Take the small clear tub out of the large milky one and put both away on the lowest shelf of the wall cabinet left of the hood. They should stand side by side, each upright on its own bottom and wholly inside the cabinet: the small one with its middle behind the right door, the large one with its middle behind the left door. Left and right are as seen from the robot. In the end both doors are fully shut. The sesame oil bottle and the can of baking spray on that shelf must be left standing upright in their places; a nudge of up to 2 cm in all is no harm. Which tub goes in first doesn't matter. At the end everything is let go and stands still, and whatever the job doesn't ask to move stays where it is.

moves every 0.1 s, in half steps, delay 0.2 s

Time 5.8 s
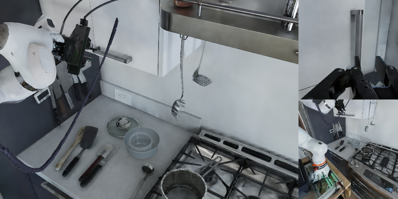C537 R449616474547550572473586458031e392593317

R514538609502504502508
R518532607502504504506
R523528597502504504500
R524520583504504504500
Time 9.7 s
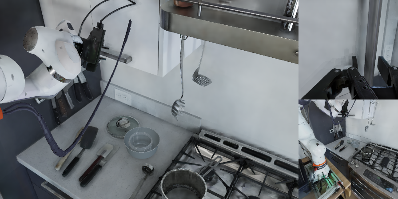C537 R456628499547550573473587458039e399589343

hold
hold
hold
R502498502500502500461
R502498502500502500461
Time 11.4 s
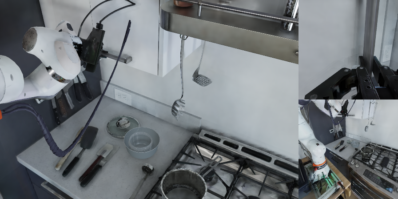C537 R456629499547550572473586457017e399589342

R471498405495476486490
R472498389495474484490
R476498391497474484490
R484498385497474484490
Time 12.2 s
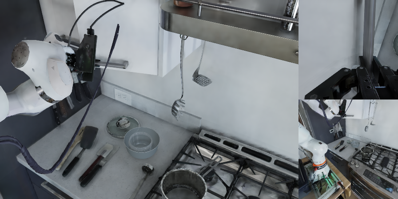C537 R451629479540550577490586450017e398591321

R515496395505474486490
R523496395507474486490
R531496394507472486490
R533496402507474486490
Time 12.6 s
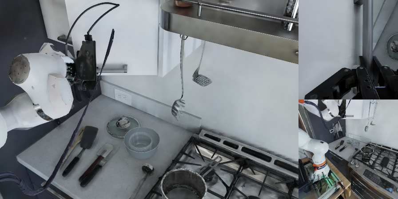C537 R452629466534548581502586448017e402597305

R541496402509472485490
R549496403509472483490
R547496411509474485490
R556496415509474485490
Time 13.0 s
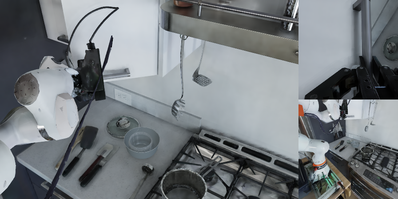C537 R456628453527544585514586451017e409606290

R560496421511474485490
R558496429511476487490
R543496450510482491490
R538496462510484491490
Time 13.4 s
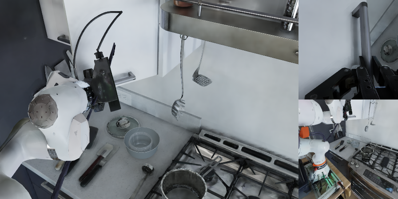C537 R463628441520540589525586456017e418620277

R529496472510484493490
R525496479508484494490e555574477
R523496483508484496490
R519498485508486496490
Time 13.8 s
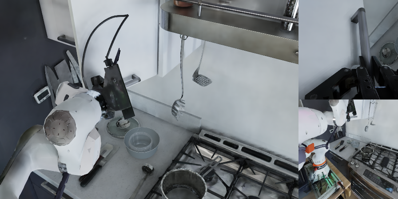C537 R469628434517537591531586460017e424631270

R515498487508488498490
R513498489508488498490
R512498491508488498490
R512498491508488498490
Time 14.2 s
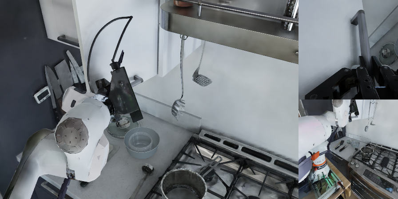C537 R473628432513535593533586462017e428638268

R508498494506490498490
R504498496506492498490
R500498500506492498490
R496498500506494498490
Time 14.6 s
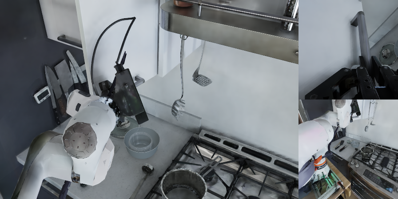C537 R475628430511534593535586464017e430642267

R496498502506494498490
R494498502504494498490
R494498502504494500490
R492498504504494500490
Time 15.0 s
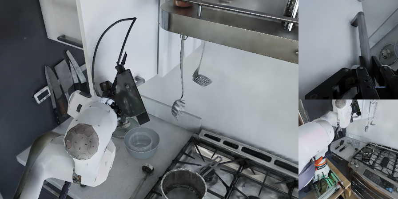C537 R476628430511534593536586464017e431643267

R492498504
R492498504
R492498504
R492498504
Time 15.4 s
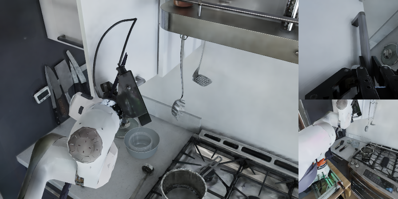C537 R476628430509532594536587467017e432645267

R494498504
R494498502
R496498502
hold
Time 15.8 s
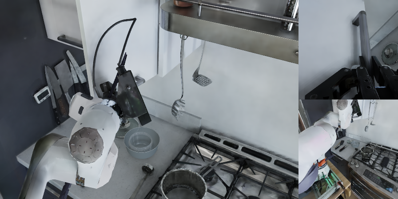C537 R475628430508532594536587467017e433646267

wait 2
R498498500500502498523
R498498500500502498523
R498498500500502500523
R504506500498502502514
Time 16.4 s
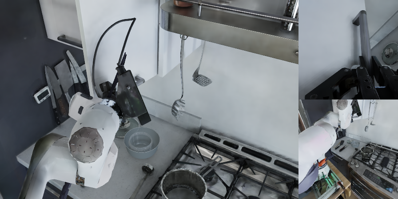C537 R475628430508532594537587468022e433646267

R510512499
R510512499
R510512499
R510512499
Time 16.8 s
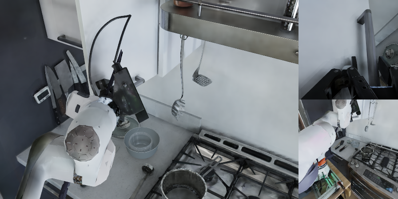C537 R473626430508531595539587468040e433646267

R508510500
R506506500
R504504500
hold
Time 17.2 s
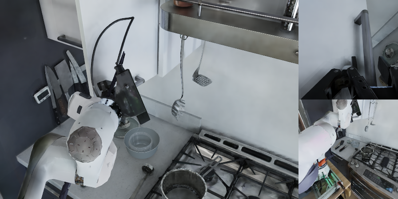C537 R474628430508532594537587468040e433646267

R499488472
R495474446
R493472442
R470444427502510502500
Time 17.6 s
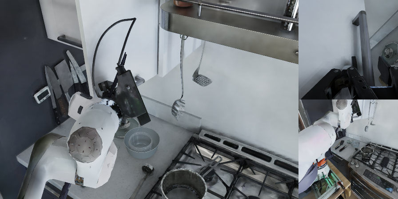C537 R475628429509532594536587467040e431646266

R446422421504520506500e392526468
R418404426505534512500e358500473
R404404433503544516500
R404430463499542518500
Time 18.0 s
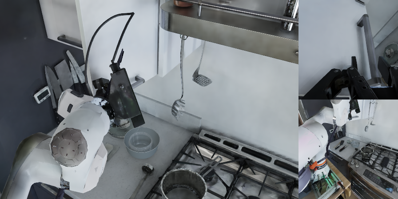C537 R472618420514531594531589466040e422649263

R407452489497534518500
R414464508495528518500
R441476511497516514500
R447488527495510512500
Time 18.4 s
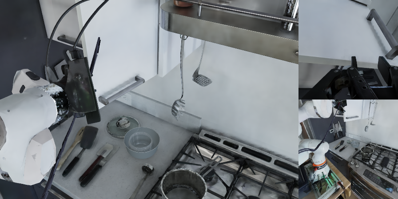C537 R457607415531532590516591462040e402645262

R450498541495504512500e489452521
R443502553493500512500
R452498547495500510500
R449496553494500508500
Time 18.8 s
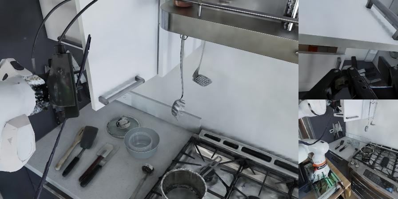C537 R448607420533536587507591460040e397639264

R445492561496498508500
R436494569497496510500
R445490561498496508500
R445488567498496508500
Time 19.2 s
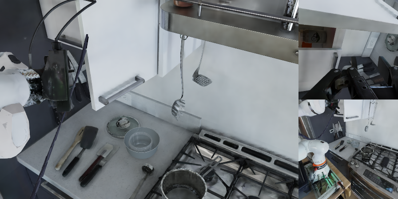C537 R441611427532542585501590456040e396632268

R446488573498496508500
R440488581497496510500
R448486571498496508500
R452484577498498508500
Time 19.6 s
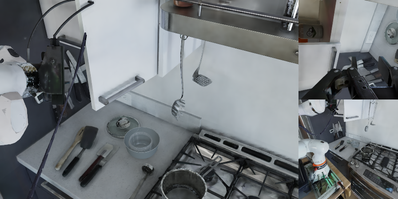C537 R435614437530545584496589454040e396623274

R454482585498500508500
R455482592499500510500
R462478580500500508500
R470478584500502506500
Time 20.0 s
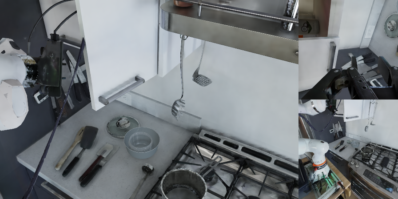C537 R429616447528549583491587451040e396613282

R477476589500504506500
R477476597500506508500
R480474583500504506500
R483474587500504506500
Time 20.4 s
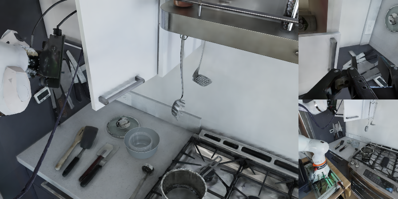C537 R426618459526552581485585450040e396604293

R485472591500504506500
R485470599500506506500
R484468585502504504500
R485468589502506504500
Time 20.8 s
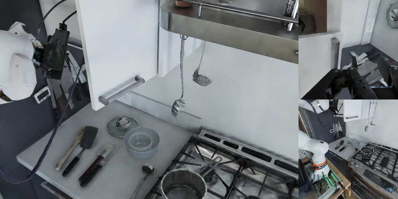C537 R426619471527555579479583449040e395597306

R485468593502506506500
R483468601502506506500
R482466585
R487472589500504502500
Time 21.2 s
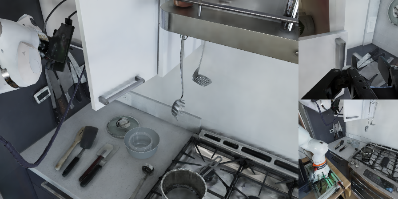C537 R426620483528558577473581449040e395592319

R489476591500504502500
R489480597500506502500
R495490594
R497498588
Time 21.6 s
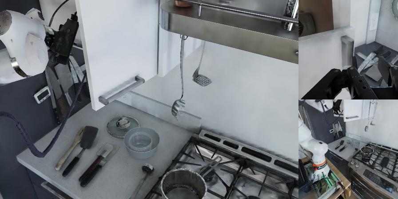C537 R426622496527559576467580449040e397590332

R498498576500500496500
R493486552
R490480543504498496500
R488476535506498494500
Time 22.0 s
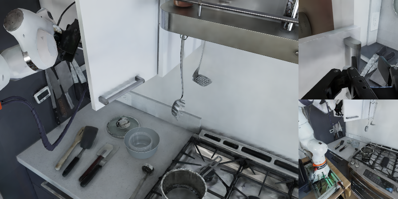C537 R428627507528562574464578448040e400589344

R488476531506498492500
R485476529506496492500
R483472521506496492500
R483470519506496492500
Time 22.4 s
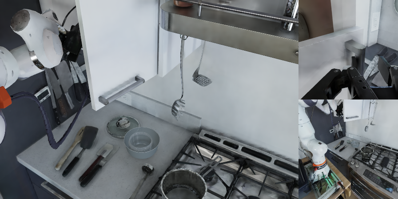C537 R430630512528562573463577448040e402589350

R481470517506496492500
R481472517506496492500
R483472519506496494500
R483472519506496494500
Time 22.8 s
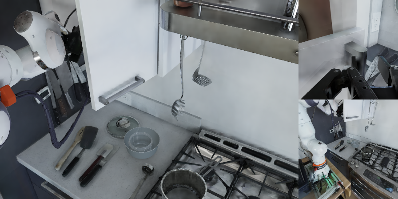C537 R431632514528562573463577448040e404590352

R481470515506496492500
R479466511506496492500
R478464509506496492500
R478464509506494492500
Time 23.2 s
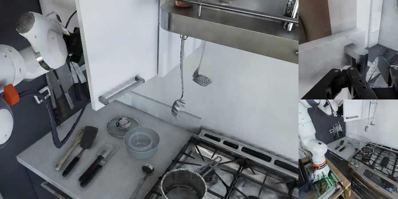C537 R432633516528562573462577449040e404590354

R478464509506494492500
R478464509506494492500
R480466507506496494500
R488476503
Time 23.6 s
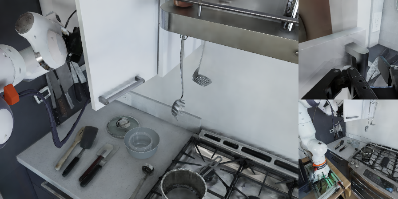C537 R431632516529561574464578449040e404590354

R496488498
R500498496
R502502494
R502502494
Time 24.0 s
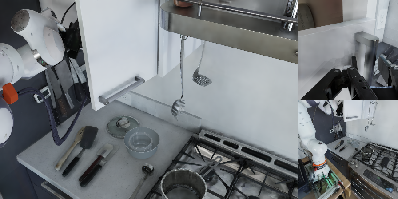C537 R429628517529559576467580450040e404590354

R502502494
R502502494
R500502494
R500502494
R500502494
R500502494
R500502494
R500502494498500500460
R500502496498500500460
R500502496498500500463
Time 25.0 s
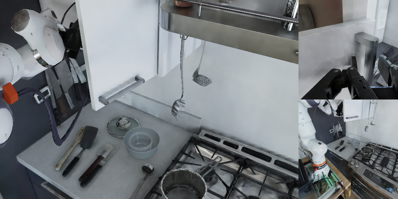C537 R429628517529559575466580450039e404590354

R500502498498500500474
R500498500500500500483
R502498500500500500483
R502498500500500500483
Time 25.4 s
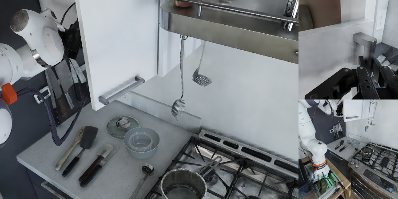C537 R429629517529559575466580450017e403590353

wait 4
R481500479504506504490
R460500458508512508490
R447500445511514511490
R431500436515518511490
R418500432519520511490
R421500438519518511490
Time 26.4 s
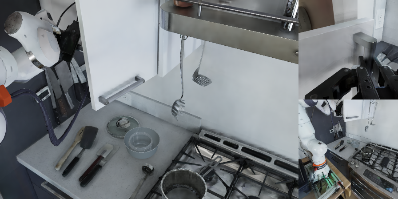C537 R425629513530559575461580454017e401590349

R415500444520518509490
R411498451522518507490
R418498458520518505490
R412498465520518505490
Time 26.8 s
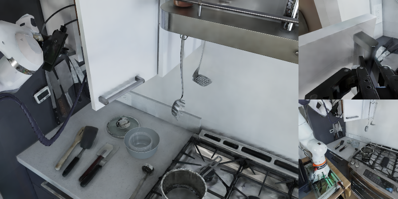C537 R414629504535554576453581464017e394590341

R408498469522518503490
R415498474520516503490
R409498481522516501490
R411498487522516499490
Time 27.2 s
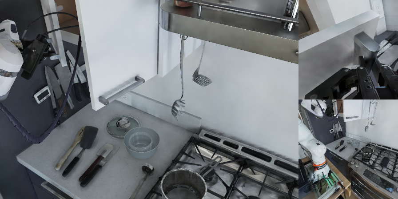C537 R401628499541548577447582477017e386591335

R417500492520516499490
R440500495516512497490
R450500501512512497490
R458500502512510497490
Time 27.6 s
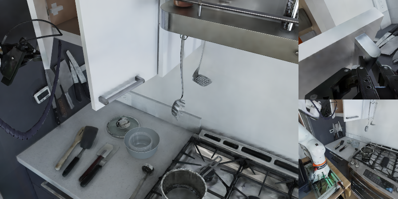C537 R389628497546541578445583489017e378594332

R460500504510510497490
R460500504510508497490
R462500506510506497490
R464500506508506498490
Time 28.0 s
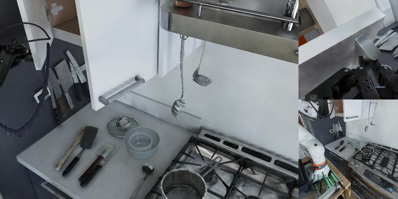C537 R383628497551538578445584495017e374595332

R466500506508504498490
R466500506508504498490
R466500506508504500490
R468500506506502500490
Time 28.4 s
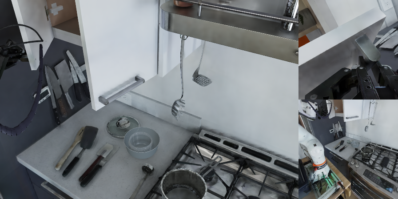C537 R380628497554535577446584499017e371596333

R474500505
R478500505
R480500505
R480500505
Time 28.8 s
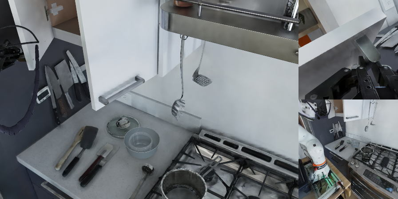C537 R378628497555534576447585501017e370597334

R480500505
R482500505
R486500505
R490500505
